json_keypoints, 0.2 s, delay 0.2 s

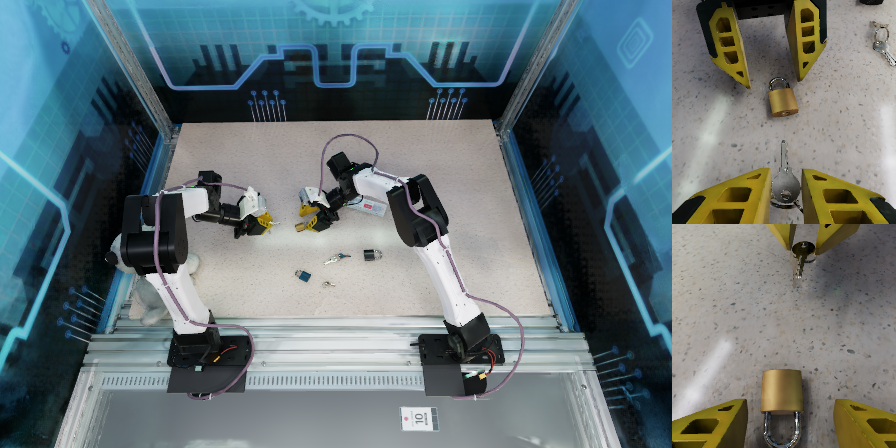R 363 84 23, -31 80 -51, 93 36 -1, 41. L 336 186 58, 12 -81 -57, -99 -16 2, 14. Camera -190 -7 946, 51 0 -86, -1 -100 -1
{"right": {"points": [400.6, -12.2, 85.0, 334.7, 72.9, 23.8, 391.6, 94.6, 23.0]}, "left": {"points": [321.7, 283.5, 126.3, 319.1, 183.3, 58.1, 353.2, 188.8, 57.5]}}

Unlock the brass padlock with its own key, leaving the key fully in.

{"right": {"points": [394.7, -9.0, 76.4, 327.4, 74.9, 14.7, 385.6, 97.2, 13.1]}, "left": {"points": [321.7, 283.5, 126.3, 326.2, 184.4, 58.0, 346.0, 187.6, 57.6]}}
